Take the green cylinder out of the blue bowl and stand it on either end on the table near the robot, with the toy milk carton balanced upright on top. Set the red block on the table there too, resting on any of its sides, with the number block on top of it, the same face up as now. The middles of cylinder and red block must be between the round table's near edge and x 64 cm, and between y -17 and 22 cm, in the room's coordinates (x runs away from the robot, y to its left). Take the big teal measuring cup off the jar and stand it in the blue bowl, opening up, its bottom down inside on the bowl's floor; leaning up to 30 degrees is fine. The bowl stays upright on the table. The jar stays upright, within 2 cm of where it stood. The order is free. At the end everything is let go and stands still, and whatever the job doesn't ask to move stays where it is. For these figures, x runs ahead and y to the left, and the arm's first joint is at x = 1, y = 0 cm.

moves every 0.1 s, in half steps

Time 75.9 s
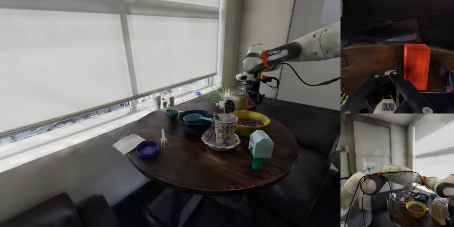C523 R614596482500600500561500421052e648515368

R499502504500500500460
R499502504500500500460
R499502504500500500466
R499502504500500500470
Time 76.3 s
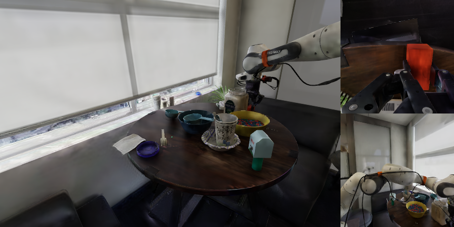C523 R614596482500600500561500421030e648515368

R499502504500500500470
R499502504500500500470
R499502504
R499502504
R499502504
R499502504
R499502504
R499502504
hold
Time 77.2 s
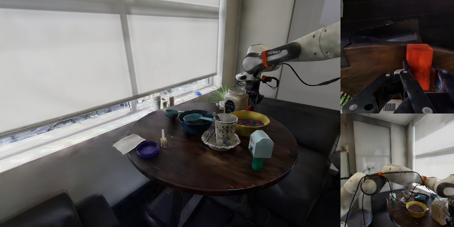C523 R614596482500600500561500421030e648515368

hold
hold
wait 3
R501472496
R501440496
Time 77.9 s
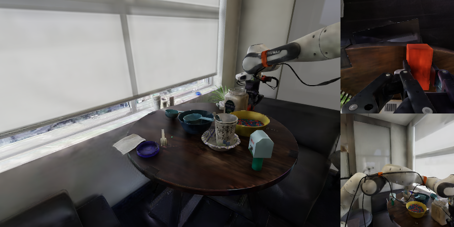C523 R614595483500600500561500421030e648516368

R501390492
R500346487
R497320472
R494310454500498500490
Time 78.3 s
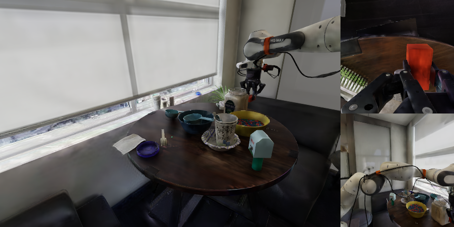C523 R614577482500600500561500421030e648514367

R490324421500496500490
R486340394
R481380357498494499490
R479416327497492497490
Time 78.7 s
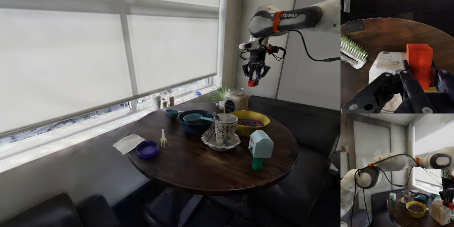C523 R610554471499600501563502422030e649505359

R482462298495490496490
R486494285497490497490
R490524284501492498490
R498552279501492498490
